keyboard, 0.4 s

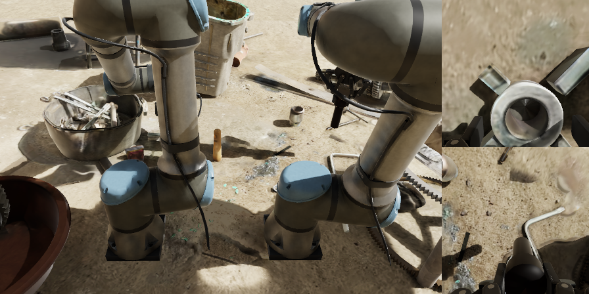R 392 533 925, 0 100 0, 87 0 -49, 40. L -175 721 1000, 0 100 -1, 68 -1 -73, 87. Camera 764, 1 62 79, 100 -1 0

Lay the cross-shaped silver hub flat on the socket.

R> x22 L> d1 f21 x6
